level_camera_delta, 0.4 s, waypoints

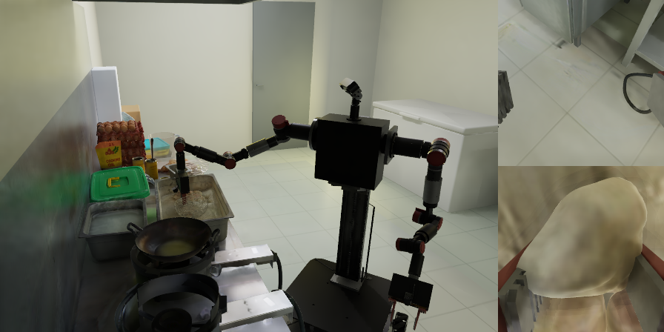R -341 840 1778, 0 100 1, -35 -1 94, 35. L 557 993 1080, -38 66 -64, -86 0 51, 70. Base. Head -56 41. Camera 901, 0 34 94, 100 0 0

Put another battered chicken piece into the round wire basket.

R502488497500500499498 L500500500 B500500500
